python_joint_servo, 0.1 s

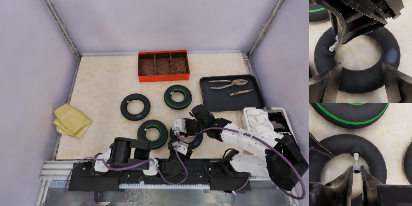R joints 40 65 28 -14 -24 -52, 183 -92 73, 16 69 -70, 96 7 29, 12. L joints -95 123 41 70 -65 -12, 125 -100 54, 88 -47 -10, -47 -88 2, 65. Camera -160 10 979, 48 4 -88, 1 -100 -4
right.servo_j([0.704, 1.126, 0.494, -0.245, -0.421, -0.915])
right.gripper.move(0.012)
left.servo_j([-1.650, 2.146, 0.709, 1.217, -1.142, -0.203])
left.gripper.move(0.065)

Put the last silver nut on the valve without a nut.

right.servo_j([0.708, 1.128, 0.488, -0.241, -0.403, -0.900])
right.gripper.move(0.000)
left.servo_j([-1.651, 2.170, 0.682, 1.140, -1.113, -0.213])
